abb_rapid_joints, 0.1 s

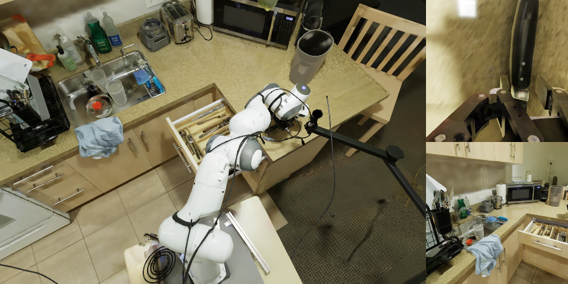R joints -40 64 -30 -62 39 118 7, 429 -641 21, 10 5 -99, 98 16 11, 36. Camera -143 -4 1306, 42 -18 -89, -39 -92 0
MoveAbsJ [-40.1,64.5,-30.2,-62.3,38.7,117.9,7.4], vmax, fine, tool0;
g_MoveTo 35.8;

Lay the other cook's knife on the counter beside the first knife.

MoveAbsJ [-39.3,61.6,-30.9,-64.2,38.0,116.7,7.5], vmax, fine, tool0;
